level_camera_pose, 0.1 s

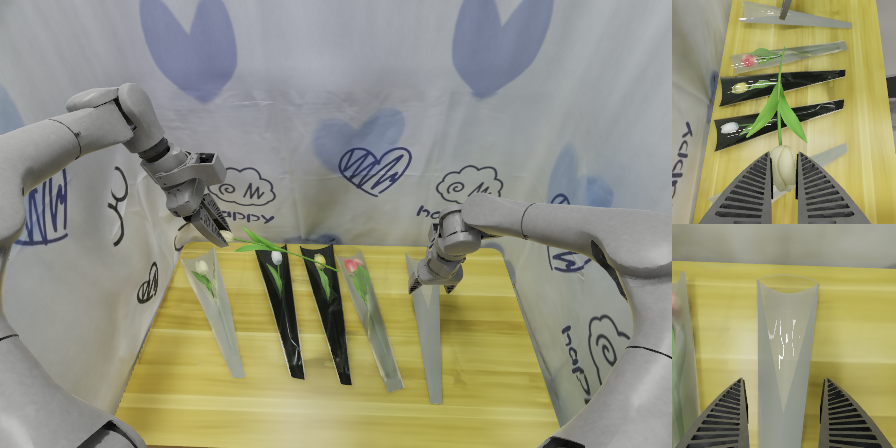R 243 867 637, 2 96 28, 100 -2 -1, 90. L -259 648 625, 31 95 1, 2 0 -100, 29. Camera 937, 0 70 72, 100 1 0
R561717409502596528600498499090 L435662406531595501502500400029

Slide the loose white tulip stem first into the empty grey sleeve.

R560718409501596529600501495091 L435662407531595501502501400025
